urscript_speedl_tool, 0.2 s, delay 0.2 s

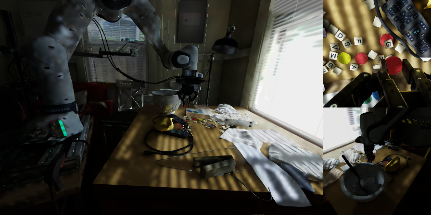R 163 219 816, -1 100 1, -95 -1 30, 29. Camera 324, 0 28 96, 100 -2 0

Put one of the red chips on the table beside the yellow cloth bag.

speedl(in_tool([0.236, 0.145, 0.004, 0.01, 0.00, 0.40]), a=5)
rq_move(255)
